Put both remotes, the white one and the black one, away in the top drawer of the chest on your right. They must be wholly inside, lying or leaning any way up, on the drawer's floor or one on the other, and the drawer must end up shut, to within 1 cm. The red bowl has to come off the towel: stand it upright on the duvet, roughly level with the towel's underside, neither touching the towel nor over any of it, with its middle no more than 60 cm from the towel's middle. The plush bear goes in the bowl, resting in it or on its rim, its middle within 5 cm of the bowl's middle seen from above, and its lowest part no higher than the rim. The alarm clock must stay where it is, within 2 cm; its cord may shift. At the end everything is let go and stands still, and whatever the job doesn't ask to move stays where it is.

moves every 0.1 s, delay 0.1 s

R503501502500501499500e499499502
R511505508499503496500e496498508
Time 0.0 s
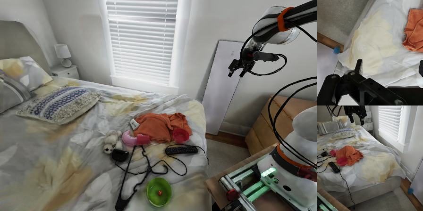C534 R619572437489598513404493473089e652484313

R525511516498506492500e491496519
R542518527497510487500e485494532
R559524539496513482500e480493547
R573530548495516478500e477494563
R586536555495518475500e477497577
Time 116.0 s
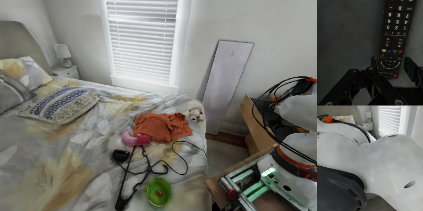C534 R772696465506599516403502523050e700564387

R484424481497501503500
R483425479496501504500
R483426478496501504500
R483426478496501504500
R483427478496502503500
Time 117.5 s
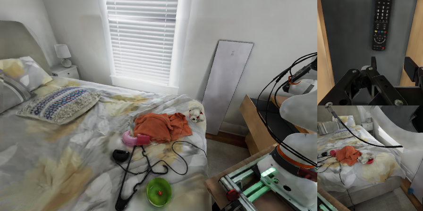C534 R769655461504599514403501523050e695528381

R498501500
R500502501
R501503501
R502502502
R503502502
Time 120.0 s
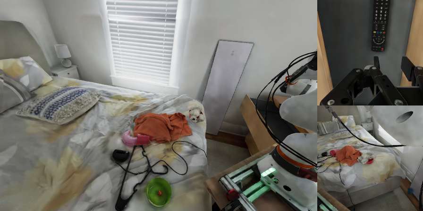C534 R766656462508599511403505525042e691527384

R445498492491501483493
R448494487491501484494
R450494484491501484493
R451495483491501483493
R454496484492501484494
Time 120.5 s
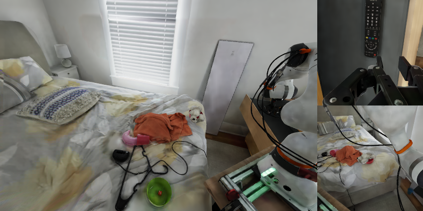C534 R747659464528596499407527524031e671524394

R454503485492501483493
R456509487492501482493
R466513487494501484493
R474524489494501482495
R481532489493501481500
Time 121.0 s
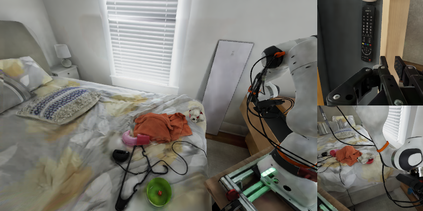C534 R729661463546588490415547522021e647526401

R488532490494501482500
R494538492494500481500
R500541495494500480500
R505539497494500481500
R520533495495500484500
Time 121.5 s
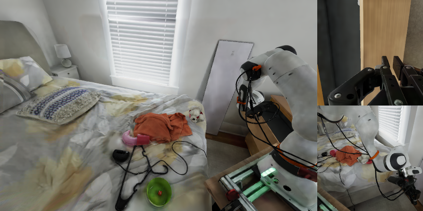C534 R722674461563576485426564519016e631542406

R535525493496499487500
R543514491497500491500
R543505491498500494500
R542502491499500497500
R541501491
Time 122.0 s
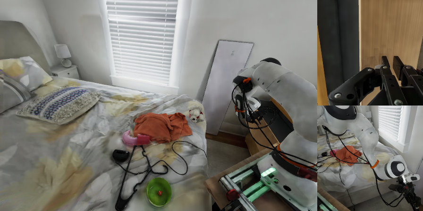C534 R731682459572567482435574517016e628556408

R545502488
R500500500500500500500
R500500500
R495500501
R496500498
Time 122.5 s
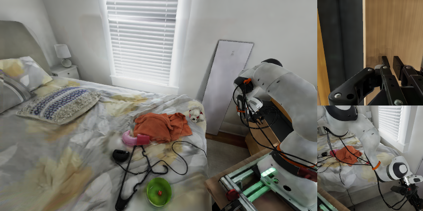C534 R734681461572567483435574518016e630557409

R500501493
R502501491
R503501491
R503501491
R502501492
R502501493
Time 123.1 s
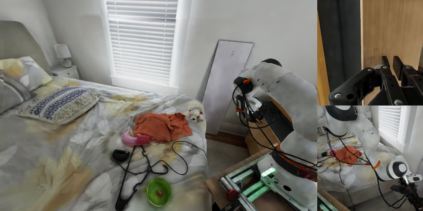C534 R733681461572567483435574517016e629558409

R501500495
R500500496
R500500498
hold
hold
